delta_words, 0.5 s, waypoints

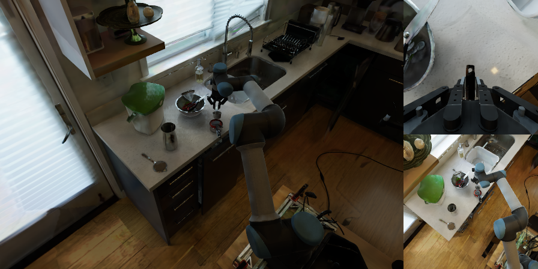R 96 980 1173, -2 100 6, 100 2 2, 17. Camera 1079, 0 73 69, 100 0 0

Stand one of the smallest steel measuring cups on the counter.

R right 44 down 39 away 90 tipaway 15 ccw 12 tipleft 4 close 17
